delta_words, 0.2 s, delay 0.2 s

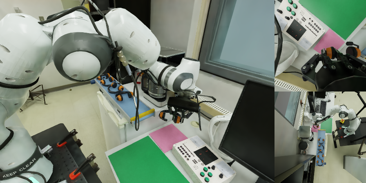R 220 510 570, -2 100 0, -92 -2 39, 35. Camera 697, -1 50 87, 100 1 0

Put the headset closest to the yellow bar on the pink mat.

R right 12 down 111 away 16 tipright 1 close 35
